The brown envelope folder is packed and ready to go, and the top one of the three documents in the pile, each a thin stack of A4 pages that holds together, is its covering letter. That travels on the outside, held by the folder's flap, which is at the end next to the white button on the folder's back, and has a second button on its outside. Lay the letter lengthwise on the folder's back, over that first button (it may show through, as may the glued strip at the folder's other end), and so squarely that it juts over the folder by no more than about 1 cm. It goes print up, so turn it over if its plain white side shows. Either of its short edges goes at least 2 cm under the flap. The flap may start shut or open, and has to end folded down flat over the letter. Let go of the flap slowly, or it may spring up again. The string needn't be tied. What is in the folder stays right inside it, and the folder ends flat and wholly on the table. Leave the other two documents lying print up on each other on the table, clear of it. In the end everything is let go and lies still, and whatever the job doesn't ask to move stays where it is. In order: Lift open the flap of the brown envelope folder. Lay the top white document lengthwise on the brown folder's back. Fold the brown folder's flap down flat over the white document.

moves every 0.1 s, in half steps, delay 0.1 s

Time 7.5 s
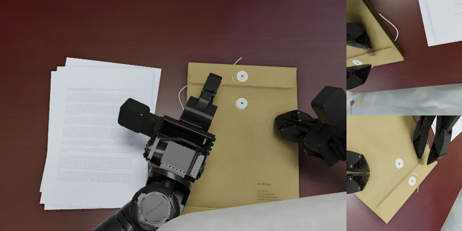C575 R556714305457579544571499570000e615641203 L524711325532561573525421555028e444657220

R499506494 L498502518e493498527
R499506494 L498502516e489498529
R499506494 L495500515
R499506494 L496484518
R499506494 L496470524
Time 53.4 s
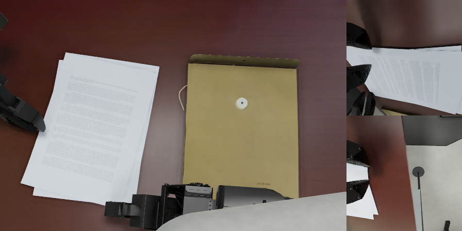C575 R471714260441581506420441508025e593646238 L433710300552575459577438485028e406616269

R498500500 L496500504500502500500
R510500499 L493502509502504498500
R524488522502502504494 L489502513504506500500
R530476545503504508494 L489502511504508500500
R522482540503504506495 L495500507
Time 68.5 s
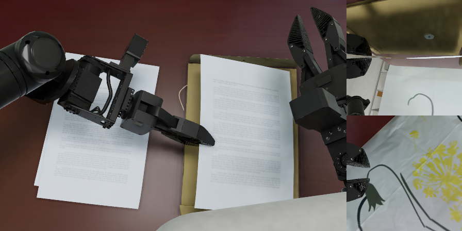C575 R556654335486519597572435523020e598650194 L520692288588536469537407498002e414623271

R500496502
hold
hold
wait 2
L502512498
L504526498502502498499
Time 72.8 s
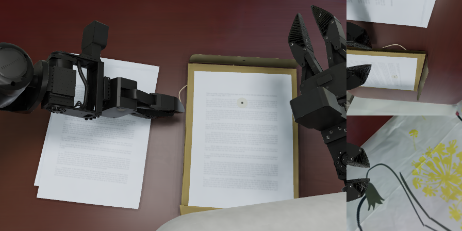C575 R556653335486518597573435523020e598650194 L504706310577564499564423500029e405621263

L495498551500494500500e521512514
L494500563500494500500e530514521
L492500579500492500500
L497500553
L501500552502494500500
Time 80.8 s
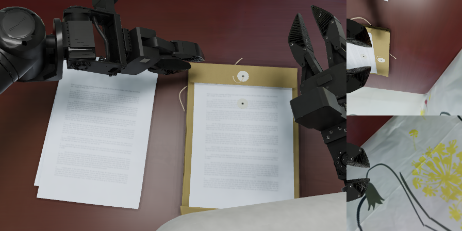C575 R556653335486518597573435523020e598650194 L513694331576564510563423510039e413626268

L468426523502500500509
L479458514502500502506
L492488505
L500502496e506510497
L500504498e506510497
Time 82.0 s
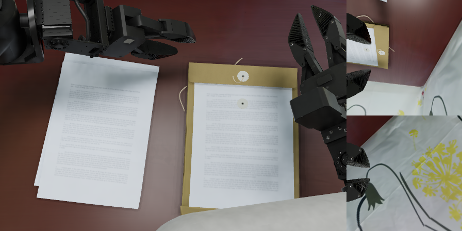C575 R556653335486518597573435523020e598650194 L509682334576564511564423508049e410622268

hold
hold
hold
hold
hold
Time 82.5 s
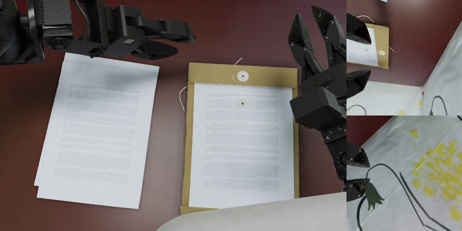C575 R556653335486518597573435523020e598650194 L509682334576564511564423508049e410622268

hold
hold
hold
hold
hold
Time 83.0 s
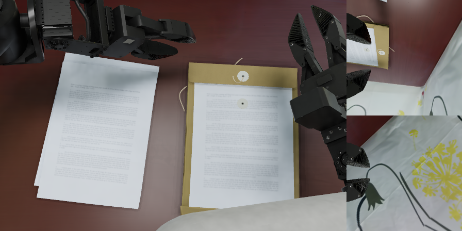C575 R556653335486518597573435523020e598650194 L509682334576564511564423508049e410622268

done
